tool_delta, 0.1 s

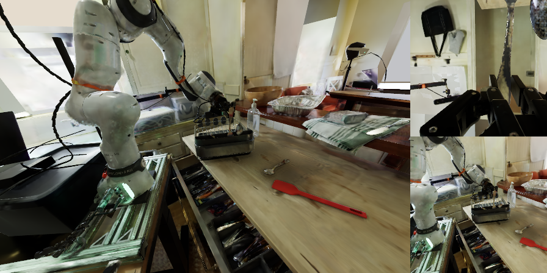R 93 178 575, 25 26 -93, 97 -1 25, 19. Camera 451, -5 43 90, 99 11 0

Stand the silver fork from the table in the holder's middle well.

R524499503502501503481
